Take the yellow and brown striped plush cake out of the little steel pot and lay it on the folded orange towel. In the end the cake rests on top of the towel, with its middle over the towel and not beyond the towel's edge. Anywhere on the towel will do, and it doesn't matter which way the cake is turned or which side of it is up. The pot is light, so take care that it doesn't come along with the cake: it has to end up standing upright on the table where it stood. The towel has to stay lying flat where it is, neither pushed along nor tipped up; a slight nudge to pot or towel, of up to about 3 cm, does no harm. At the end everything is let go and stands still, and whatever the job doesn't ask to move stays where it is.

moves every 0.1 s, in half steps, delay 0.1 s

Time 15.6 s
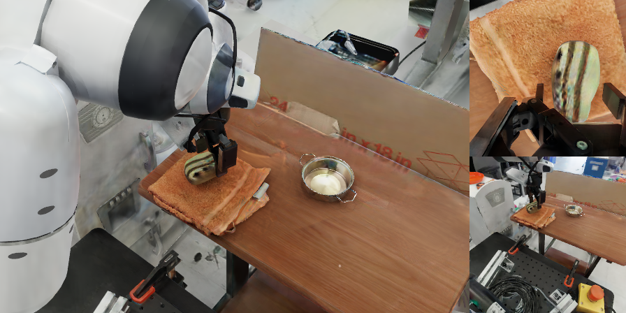C547 R490713435499600500445499584069e470574346

R499498494
R499496496
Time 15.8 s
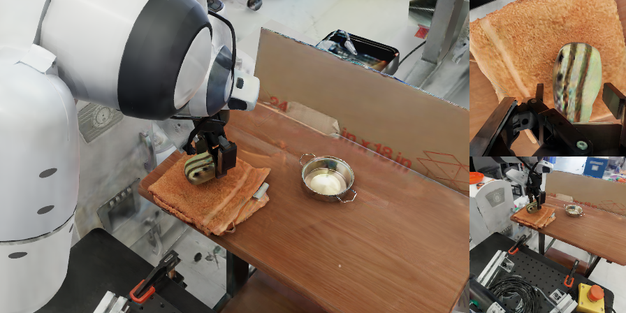C547 R490714434499600501445499584069e470574346

R501494496
R502494498
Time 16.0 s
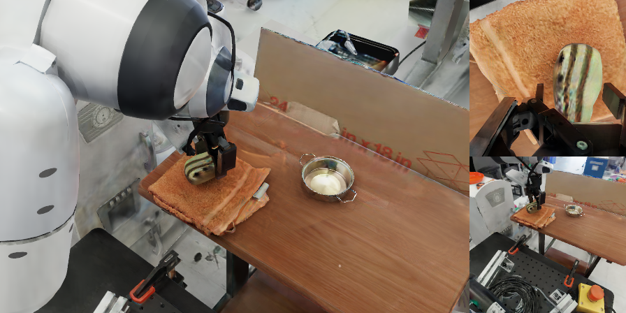C547 R490714434499600501445499584069e470574346

R502482498500502498520
R500472498500500498520
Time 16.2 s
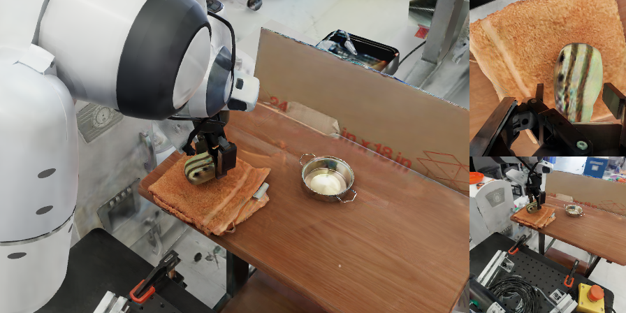C547 R490714434499600501445499584070e469574346

R500442498498500500517
R497416494498500500507
